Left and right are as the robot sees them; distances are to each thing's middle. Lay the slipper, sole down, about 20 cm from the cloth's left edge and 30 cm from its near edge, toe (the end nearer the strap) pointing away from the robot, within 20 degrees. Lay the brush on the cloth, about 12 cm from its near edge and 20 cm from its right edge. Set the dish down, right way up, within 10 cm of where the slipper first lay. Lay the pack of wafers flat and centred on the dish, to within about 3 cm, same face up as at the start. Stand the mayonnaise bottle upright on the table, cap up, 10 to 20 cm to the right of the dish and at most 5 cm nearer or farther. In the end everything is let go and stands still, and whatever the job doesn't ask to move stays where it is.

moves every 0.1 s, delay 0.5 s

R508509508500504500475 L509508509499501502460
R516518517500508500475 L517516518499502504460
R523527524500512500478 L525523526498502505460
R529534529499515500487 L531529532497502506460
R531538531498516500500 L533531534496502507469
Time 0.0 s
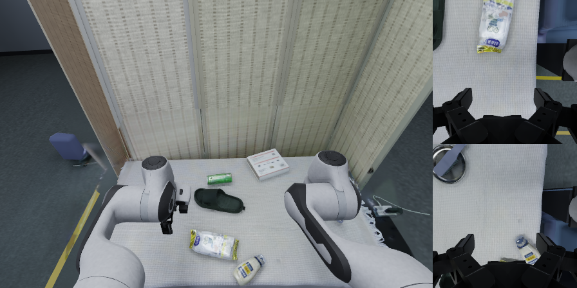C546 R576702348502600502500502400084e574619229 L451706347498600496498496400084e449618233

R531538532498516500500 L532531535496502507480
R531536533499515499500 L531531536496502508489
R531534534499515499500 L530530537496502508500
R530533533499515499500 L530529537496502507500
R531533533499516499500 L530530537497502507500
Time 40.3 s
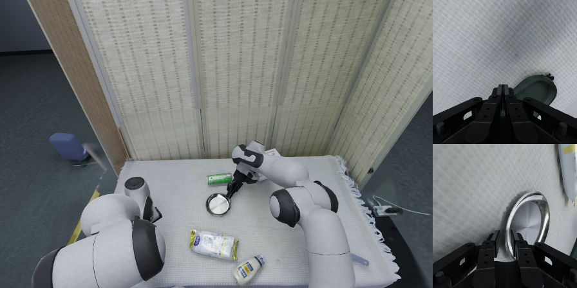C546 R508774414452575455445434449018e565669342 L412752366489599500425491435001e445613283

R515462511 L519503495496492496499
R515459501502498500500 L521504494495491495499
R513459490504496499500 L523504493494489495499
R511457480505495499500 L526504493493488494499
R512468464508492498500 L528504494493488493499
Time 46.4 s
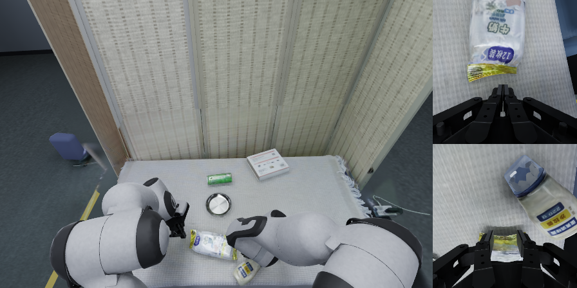C546 R522766340469595506483501402034e562614280 L454765356529592475483479404001e444617294

R492508507 L500508506502501502499
R491505507 L502506505502501502499
R489504507 L506504504502501502499
R488503507 L509504503502501502499
R487503507 L510504502502500502499
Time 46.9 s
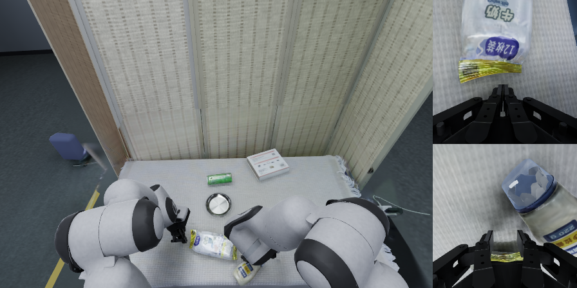C546 R522774340470595505483500401034e559618292 L454773355529592474483478404001e440620301

R487503507 L511504502502500502499
R487503507 L511504501502499502499
R487503506 L512504500502498502499
R488503506 L511504500502498502499
R489503505 L510503500502498502499
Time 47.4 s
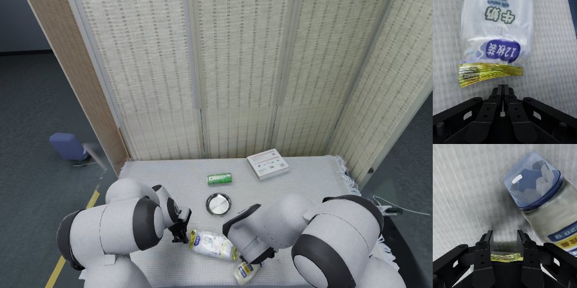C546 R520774341469595505483500401034e558619294 L456774355529592474481479404001e440621302

R489502505 L509503500502498502499
R489502505 L508503500502497501499
R489502505 L508503499501497501499
R489502505 L508502499501498501499
R489502504 L508502500
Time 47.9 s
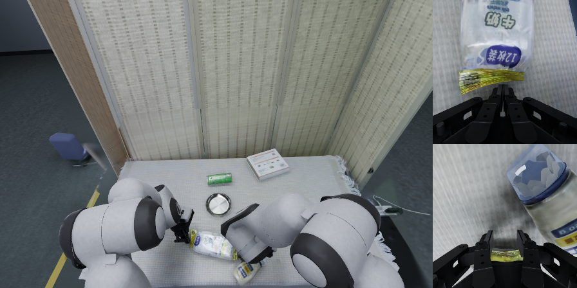C546 R519775342470595505484501401034e558619295 L457774355528592474480479404001e441621303

R490501504 L508502499
R490500503 L507501498
R491500503 L506501497
R491499502 L506501497
R491499502 L505501496
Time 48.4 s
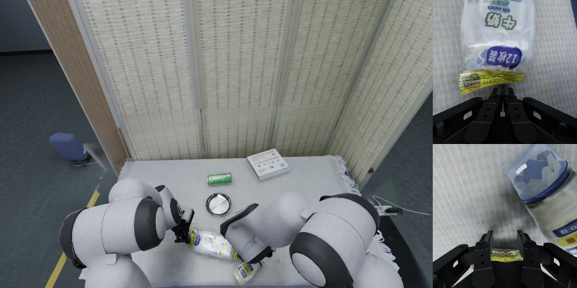C546 R519775342470595506483501401034e558620296 L458774355528593475481480404001e441621303

R492498502 L505501496
R492498502 L505501496
R492498502 L505500496
R492498502 L505500496
R492498502 L505500496
R492498502 L505500496
R492498502 L505500496
R492498502 L505500496
R492494502 L505496497
R493490502 L504492497
R493480503 L504482498
R494471503 L505473498
R496463508500499502500 L507466502499500499499
R497458511500498503500 L508462505498499499499
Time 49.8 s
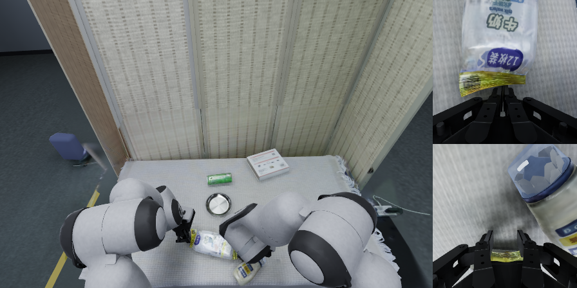C546 R518776342471595505483500402034e558620296 L458775356527593476482481404001e441620302

R498462512500498503500 L509468507
R499469511500498503500 L510476507497500499499
R499477508500499503500 L510484505497500498499
R499482506499499503500 L510490503496500498499
R498484506499499503500 L510492503496500498499
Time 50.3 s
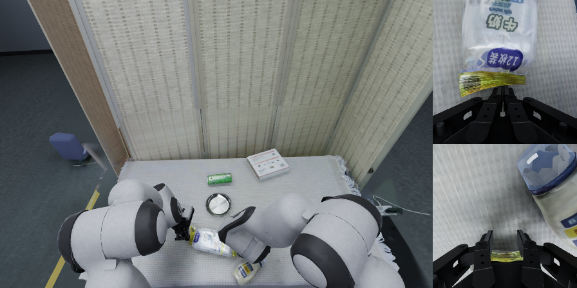C546 R518771346472596505484500401034e559619293 L457769358527594479484483403001e443619299

R498484507499499503500 L509492504496500498499
R497484509499499503500 L509492506496500498499
R497485507498499503500 L508493504496501498499
R496486504498499503500 L508494503496501498499
R496487502498499503500 L508496501496501498499
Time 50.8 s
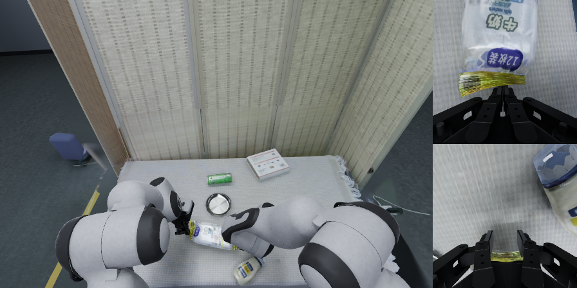C546 R519767350472596506485501401034e561616289 L458764361527594480485483403001e445617295

R496488500499500503500 L507496499496501498499
R495488500499500503500 L507497499496502498499
R495488499499500503500 L507497499496502498499
R495488500499500503500 L507497499496502498499
R495488500499500503500 L507497499496502498499
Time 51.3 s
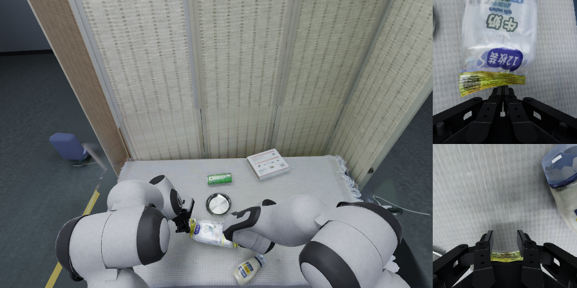C546 R519766352472596505486501401034e562616289 L458763363527594480487483402001e445617296

R495488500499500503500 L507497499496502498499
R495488500499500503500 L507497499496502498499
R495488499499500503500 L507497499496502498499
R495488500499500503500 L507497499496502498499
R495488499499500503500 L507496499496502498499
R495488500499500503500 L507496499496502498499
R496488505499499503500 L508497503496501498499
R496488511499499503500 L509497508496501498499
R498489521499498503500 L510497516496500498499
R499490530498497503500 L511498524496499499499
R500492540498496503500 L511499532496498499499
R500494547498496503500 L512501537496498499499
R499496539498497503500 L511502531496499499499
R499497540497497503500 L511503533496499499499
R499498541497496503500 L510503534496499499499
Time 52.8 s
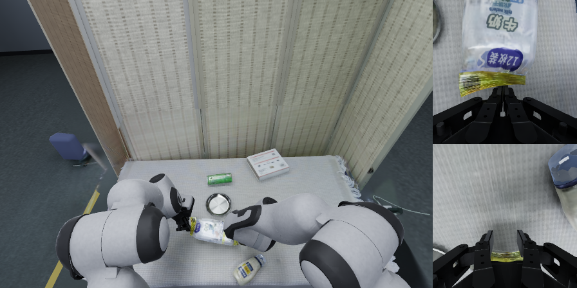C546 R520764356472596506487502401034e562617290 L459762366528594480488483402001e444618298

R497497535497496502500 L509502528496499499499
R497497538497496502500 L509501532496499499499
R497497541497496502500 L509502534496499499499
R496497534497497502500 L508501529496500499499
R497497536497497502500 L508501531496500500499
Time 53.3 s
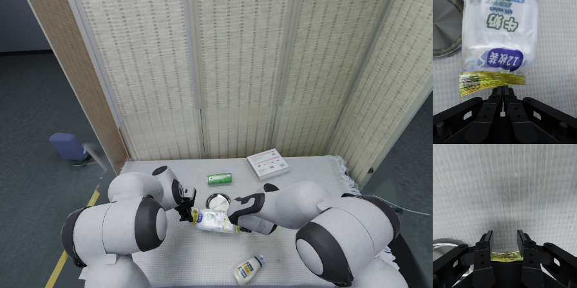C546 R523764371471596505491502400034e564620298 L461763378529594482493484402001e441622304

R497497534497497502500 L508501530495500500499
R496497533497497502500 L508501529496500500499
R495496524498498502500 L507501522496500500499
R494496520498498502500 L506501519496500500499
R494496516497498502500 L505501515496501500499
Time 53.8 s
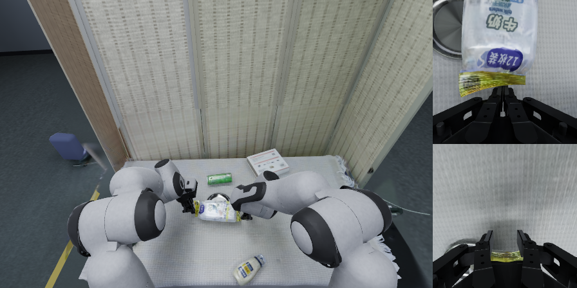C546 R524765385471596503496502400034e565624306 L463763389531594484497484401001e439626311

R494494515497498502500 L505500514496501500499
R494494513497498502500 L505500514496501500499
R494494511497498502500 L505499513497501501499
R494494510497498502500 L505499511497501501499
R494493509498499502500 L505499510497501501499
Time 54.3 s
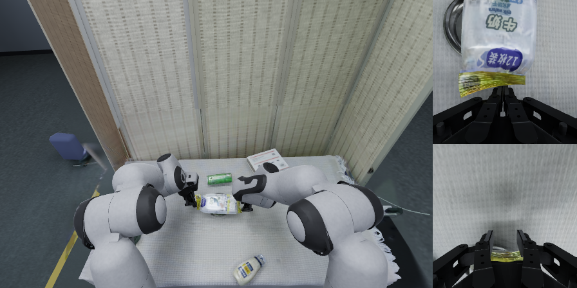C546 R526766396471596502498502400034e565628312 L464764398532593484499483401001e438630316

R494493508498499502500 L505499510497502501499
R493493506498499502500 L504499509497502501499
R493493503497499502500 L504499506496502501499
R492493501497499502500 L503499504496502501499
R492492499497499502500 L503499502497502500499
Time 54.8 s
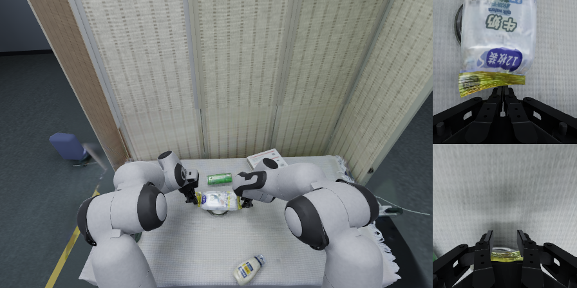C546 R526766400471596502500502400034e565630314 L465764401532593484501483401001e438632318

R492492498498499502500 L503499502497502500499
R493492497498499502500 L503499501497502501499
R493492497498499502500 L504499501497502501499
R493492497498499502500 L504499501497502501499
R493491497498499502500 L504499501497502501499
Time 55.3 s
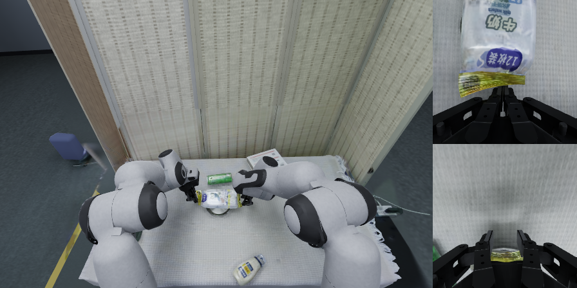C546 R526766403471596502500502400034e565631316 L465764403532593484501483402001e437633319

R492491497498499502500 L503499501497502500499
R492491497498499502500 L503499501497502500499
R492491497498499502500 L503499501497502500499
R492491497498499502500 L503498501497502500499
R492491497498499502500 L503498501497502500499
R491497496498499502500 L503506500497502500499
R489503495498499502500 L502513499497502500499
R489507495498499502500 L502518499497502501499
R489509496498499502500 L502520501498502501499
R489507499 L502518503
R489505501 L502516506
R494501502 L498510507
R498499502501499503500 L494506507
R507495501501499503500 L485502507500503501499
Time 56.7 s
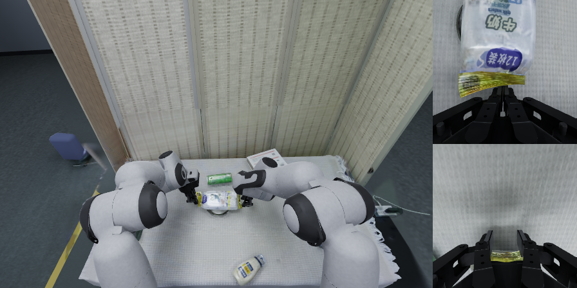C546 R527770401471596499500499400034e565632317 L465768402532593482502480402001e437634321

R516494500501499503500 L476500507500503501499
R520484499501499503500 L471489507500503501499
R524474498 L467478507500503501499
R522452497 L467456506
R519432493 L469437504
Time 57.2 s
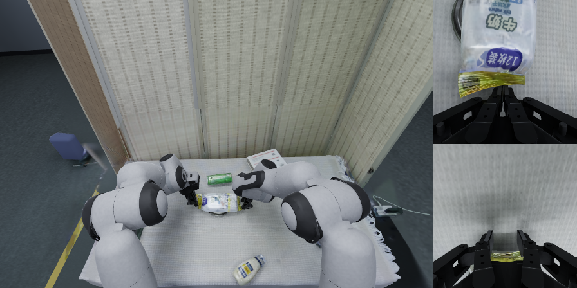C546 R527772401471596499500498400034e565633319 L465771402533593482502480402001e436636322

R515439490 L474444502
R514454487 L479459500
R515475485 L482478498
R516491482 L484492496
R517498482497500499500 L484498496
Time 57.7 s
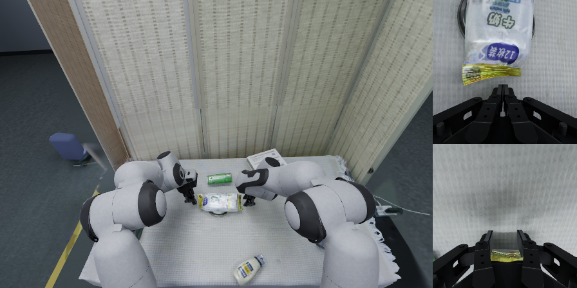C546 R530766404470595500499500400034e567632317 L462765404533593481501480402001e436634321

R517498483497500499500 L485498497
R515496486 L487498499
R511493490 L492498500
R505492495 L497497501
R501495498 L500497502
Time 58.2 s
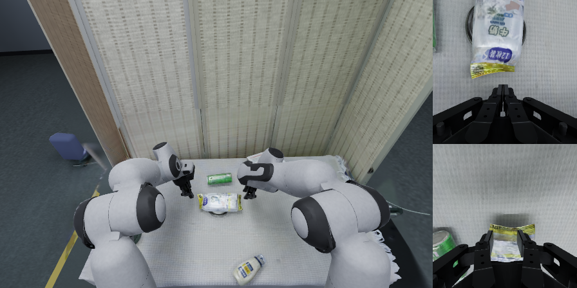C546 R530756404468595501501501400034e568626311 L460755404532593481500480402001e437630316

R499498500 L501497502
R498502501 L501498502
R498504501 L501499501
R498504502
R498503502
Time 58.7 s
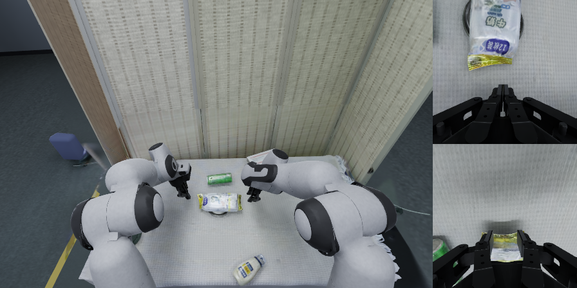C546 R534754401469595499499499400034e569625309 L456755403532593481500480402001e436630316

R498503503
R498503503
R498503503
R498503503
R498502504
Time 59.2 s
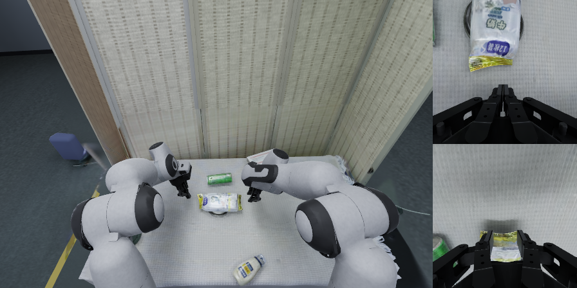C546 R534754400469595499501499400034e569624308 L457754404532593481499480402001e436630315

R499501504
R499500505
R499499504
R500499503
R500500502
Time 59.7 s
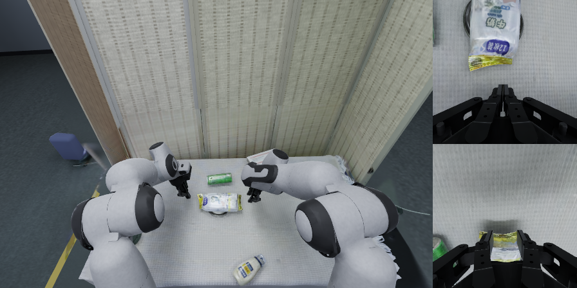C546 R534755400469595499501499400034e569625308 L456754404531593481499480402001e437630315

hold
hold
hold
hold
hold
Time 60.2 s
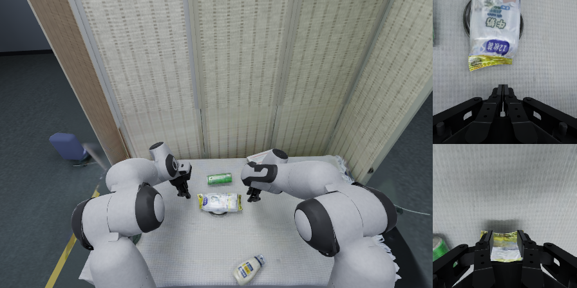C546 R533754401469595499501499400034e569625308 L456754404531593481499480402001e437630315

R510488499500499499500 L506495494500499503540
R520477497500499497500 L512489487499497506540
R529466495500498496500 L517483481499497508540
R526468493 L514484481500497507540
R531466488499499497500 L518489474500497508540
R535468484498499496500 L521495467500496510540
R542469480498498494500 L526501462500495512540
R535475479497499495500 L522503469501496510535
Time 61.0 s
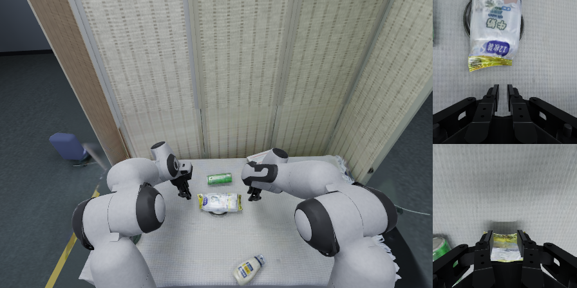C546 R536753402471596501502501400034e569624307 L459753403528594480502479402023e438628314

R537474477497499495500 L524503468502496510526
R538473476497498495500 L524502468503495511517
R542471475498498494500 L527503465503495512507
R535476477498499495500 L522502471503496510500
R536475476498498495500 L524501469503496510500
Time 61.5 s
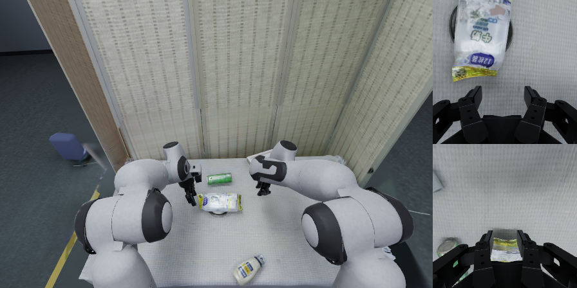C546 R548743403476597501505503400034e572621301 L468751394518596478508476403068e445624309

R537474476498498495500 L525501469502495510500
R542472475498497494500 L528502465502495511500
R534476477498498495500 L523502472502496508500
R535475476498497495500 L524503470502496509500
R536474476498497495500 L524503469502496510500
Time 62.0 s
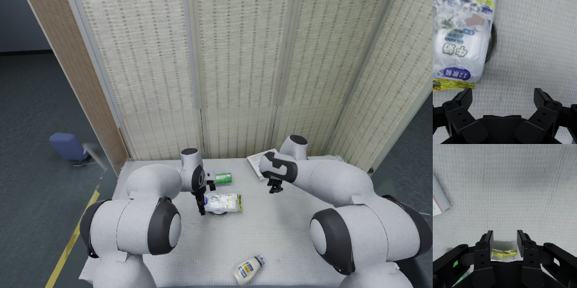C546 R560735401483599501506502400034e574618295 L477751384507597478516477404085e451621303

R541473475498497494500 L527503466502495511500
R534477477498498496500 L523502471502497508500
R535476477498498496500 L524501469501496509500
R536475476498497495500 L523501467500496510500
R540473476498497494500 L526501464500495512500
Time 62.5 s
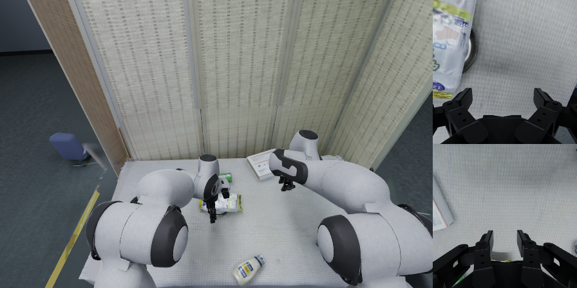C546 R574727398491600501510502400034e575615289 L488752373494597478526480405085e456619299

R532477478498497496500 L521501470500497509500
R520483480498498498500 L524501468500497509500
R510490483 L524502467499496510500
R504494484 L527503464499495512500
R502497485497499500500 L522504472499496509500
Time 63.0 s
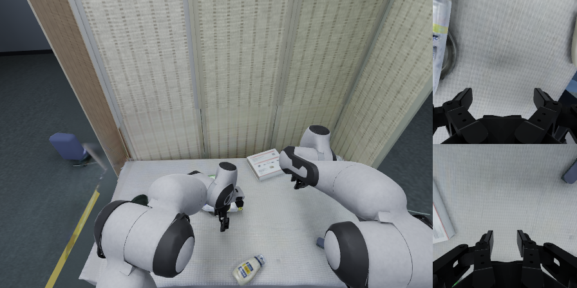C546 R586720396498600502512502401034e577614284 L497753364484596477532483407085e459618297

R502497485497500500500 L527505473499496509500
R502497485497500500500 L529505473498496509500
R502497487 L533506469498495511500
R502497490 L528506476498497508500
R501498493 L530507474498496508500
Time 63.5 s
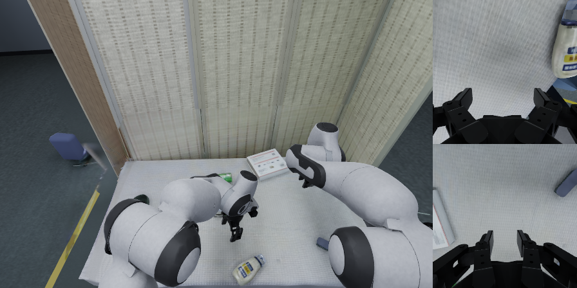C546 R591717395500600502513502401034e577613281 L506753352473593476539488409085e464619296

R501499496 L531507473497496509500
L532506471497495510500
L528506476497496508500
R500501502 L527507478498497507500
R500501502 L523506482498497506500
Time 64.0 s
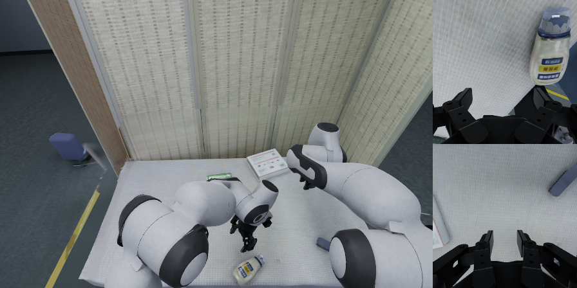C546 R591716391500600500513500401034e577613280 L515753342463589475545493411085e468621298

R500501503 L521505484498497506500
R500501503 L519505485497498505500
R500501503 L517504487497498504500
R500501503 L515504489497499503500
R500501503 L514504490498499502500
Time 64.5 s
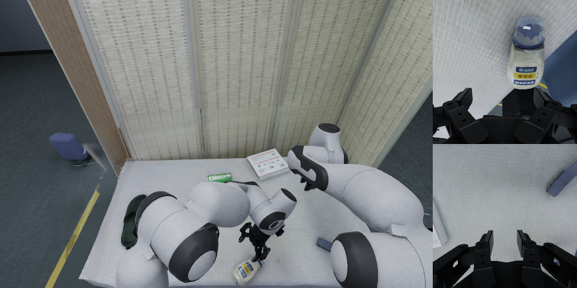C546 R591716390500600500513500401034e577613278 L524754333455584472550498414085e474624302

R500501503 L513504490498499502500
R500501503 L512503490
R500501503 L512503489498499502500
R500501503 L510503491
R500500503 L509503493
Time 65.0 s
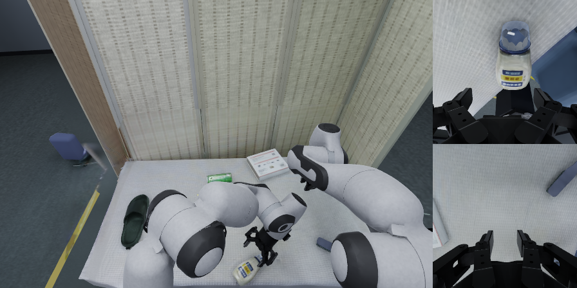C546 R591716390500600500513500401034e577613278 L529755329450581469553500415085e478627305

R500500503 L507503495
R500499503 L506502496
R500499502 L505502496
L505502496
L504502496
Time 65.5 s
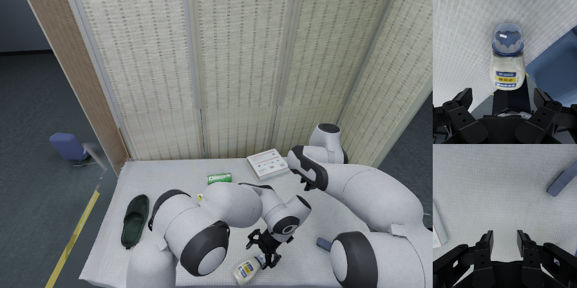C546 R591716390500600499513499401034e577613279 L531755327449580469554502416085e479628306

L503501497
L501501499
hold
hold
hold
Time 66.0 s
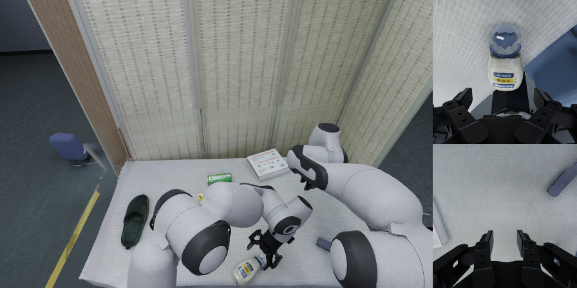C546 R591716391500600500513500401034e577613279 L532755327449580468554501416085e480629306

hold
hold
hold
hold
hold
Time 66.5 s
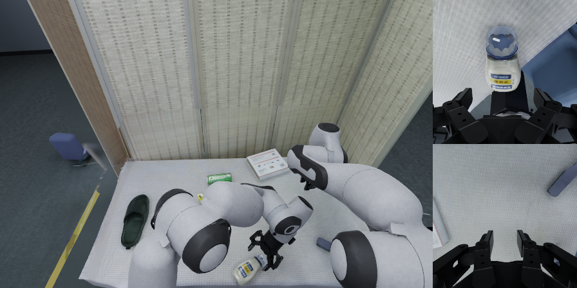C546 R591716391500600500513500401034e577613279 L532756327449580467554500416085e480630307

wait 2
L497512498
L495525498
L493534497
L493539498
L494538499
L496528501
L498523502
L499519503503501499500
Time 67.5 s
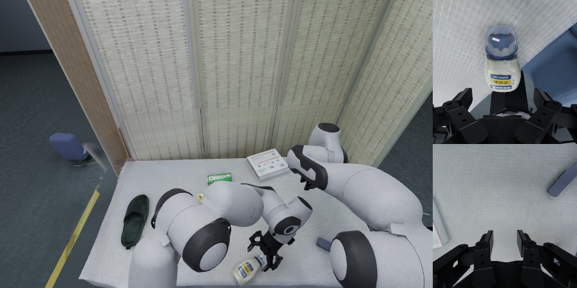C546 R591716391500600500513500401034e577613279 L531760326448579467554499416085e481631309

L499518503503501499500
L499517503503501499500
L499517502503501499500
L499517502503501499500
L499517502503501499500
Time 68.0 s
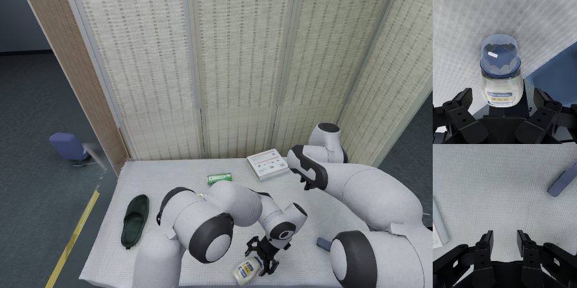C546 R591716391500600500513500401034e577613279 L529768325448578465554498416085e482635313

L499515502503500499500
L499513502503500499500
L500510503503500498500
L500508503503501498500
L500507503503501499500
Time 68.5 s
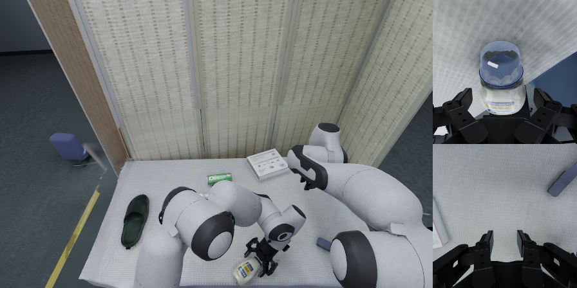C546 R591716391500600500513500401034e577613279 L529772324448578465553498416085e483637315

L500506503503501499500
L499505502503501499500
L499503501
hold
L499498501
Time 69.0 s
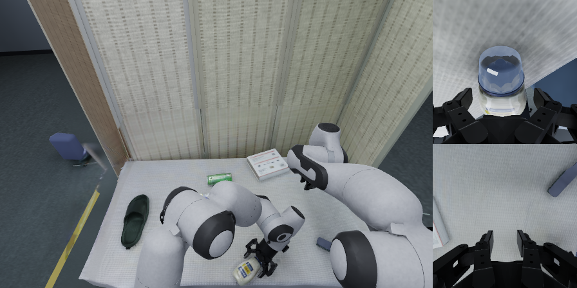C546 R591716391500600500513500401034e577613279 L529773325448578465554498416085e483637315

L499497501
L499497501
L499497501
L499498500
hold
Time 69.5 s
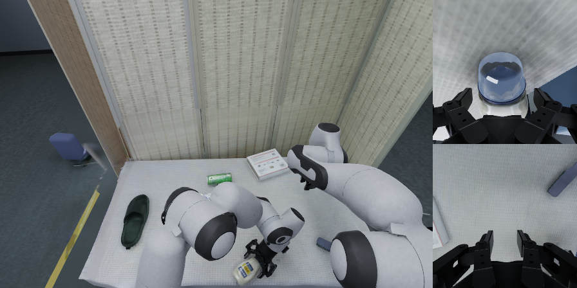C546 R591716391500600500513500401034e577613279 L529775325449579467553499415085e484637315

hold
hold
hold
hold
hold
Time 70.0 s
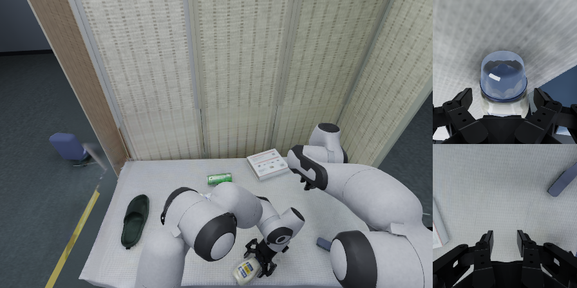C546 R591716391500600500513500401034e577613279 L529774325449580468553500415085e484637314

L501501500500500500460
L501500500500500500460
L501500500500500500460
L501500500500500500460
L500501499499500500460
L500502499499499500460
L500502499499499500460
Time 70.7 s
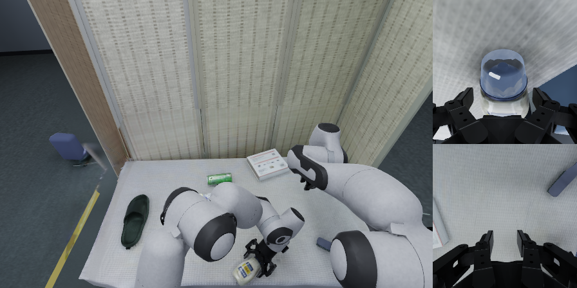C546 R591716391500600500513500401034e577613279 L528774325449580468553500415067e484637314

L500502499499499500460
L500502499
L500502499
L500502499
L500502499
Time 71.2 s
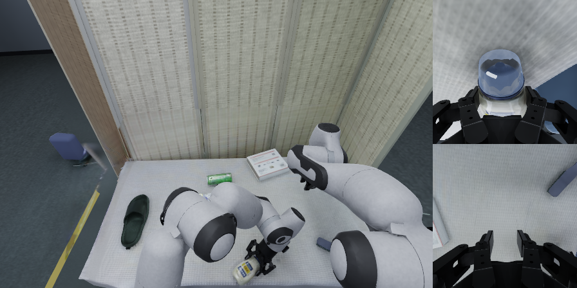C546 R591716391500600500513500401034e577613279 L529774325449580469553500415059e484636313

L500484499
L500467499
L500449499
L499433501
L499440501
L498453501500503500490
L497469499500503500490
L495481497499503501490
L494486495498502501490
L495487496498502501490
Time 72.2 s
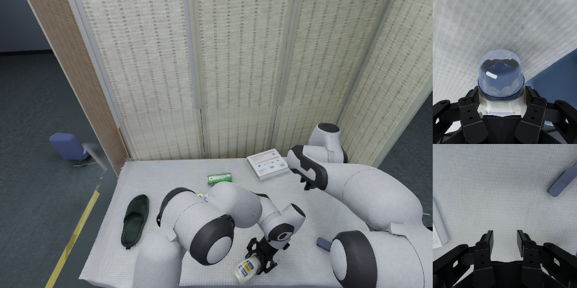C546 R591716391500600500513500401034e577613279 L529765325450580466556500417059e482633311

L497487497
L498489499
L499492500
L499496500
hold
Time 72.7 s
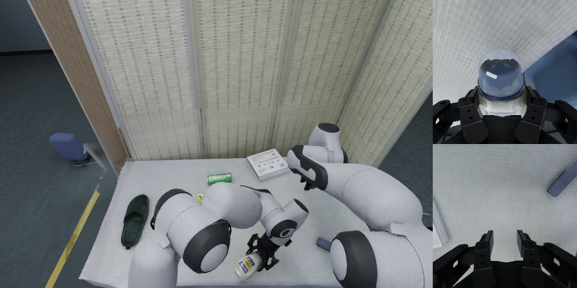C546 R591716391500600500513500401034e577613279 L529759325449580467554500416059e480629307

hold
L500503500
L501502500
L502502501
L502502501
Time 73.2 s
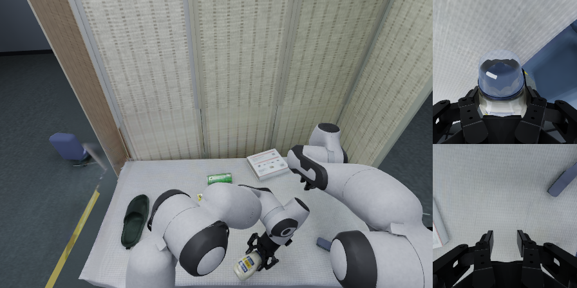C546 R591716391500600500513500401034e577613279 L529756325449580468553500415059e479628305

L502502501
L502502501
L502502501
L502502501
L504499515501503492490
L506496529503506484490
L507493541504509478490
L503488547506510475490
L501485546506510474490
L500484544507511473490
